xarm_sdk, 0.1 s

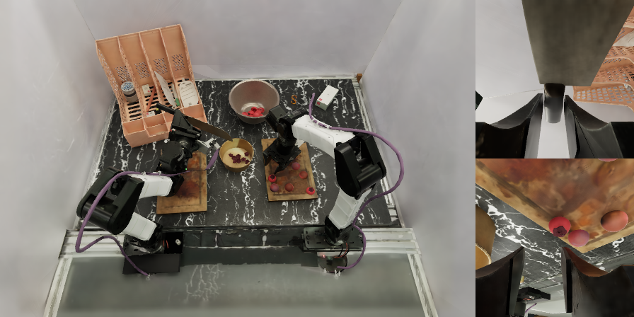R 251 -119 78, 2 5 -100, -71 -70 -5, 41. L 378 207 228, 99 -16 4, 9 30 -95, 22. Camera -203 23 971, 48 -1 -88, -4 -100 -1
right.set_servo_cartesian([251.4, -118.7, 78.1, -177.1, 1.1, -45.0])
right.set_gripper_position(386)
left.set_servo_cartesian([377.7, 206.6, 227.7, -87.4, 18.2, -98.4])
left.set_gripper_position(202)

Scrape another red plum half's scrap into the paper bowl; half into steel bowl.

right.set_servo_cartesian([238.6, -126.7, 72.1, -180.6, 0.6, -45.1])
right.set_gripper_position(394)
left.set_gripper_position(0)
